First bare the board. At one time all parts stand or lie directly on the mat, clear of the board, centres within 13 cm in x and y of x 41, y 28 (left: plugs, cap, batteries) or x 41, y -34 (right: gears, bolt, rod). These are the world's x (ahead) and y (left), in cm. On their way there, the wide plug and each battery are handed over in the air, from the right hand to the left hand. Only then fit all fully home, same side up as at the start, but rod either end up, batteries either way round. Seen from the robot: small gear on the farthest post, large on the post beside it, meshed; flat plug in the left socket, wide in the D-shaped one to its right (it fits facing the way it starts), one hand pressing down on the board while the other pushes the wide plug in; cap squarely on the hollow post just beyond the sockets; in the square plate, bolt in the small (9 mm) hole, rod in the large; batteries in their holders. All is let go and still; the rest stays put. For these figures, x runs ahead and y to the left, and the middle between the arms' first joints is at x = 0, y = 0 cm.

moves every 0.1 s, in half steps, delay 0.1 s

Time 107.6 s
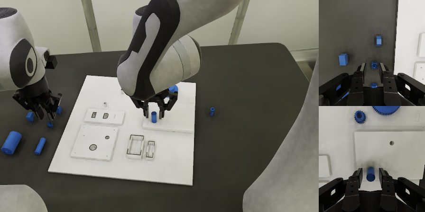C548 R497661387500600500599500489032e541514323 L418662387500600501599500490025e428514309

R500496498 L503486492
R500496498 L501492496
R500498498
R500496498
R500496498 L500506502
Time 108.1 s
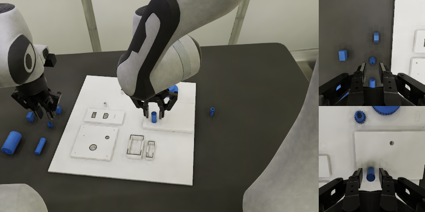C548 R497661387500600500599500489032e541514323 L419659385501600500599499490025e429513306

R500496498 L500506502
R500498498 L500504502
R500498498 L499504504
R500498498 L499504504
R501498496 L499504504
R501498496 L499504504
R501498496 L499504504
R501500496 L499504504
R501500496 L499504504
R503500496 L499502504
R503500496 L499502506
R503500496 L499500506
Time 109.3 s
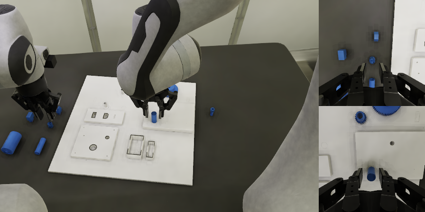C548 R497661387500600500599500489032e541514323 L419660385501600500599499490025e429513307

L499500506
hold
hold
hold
hold
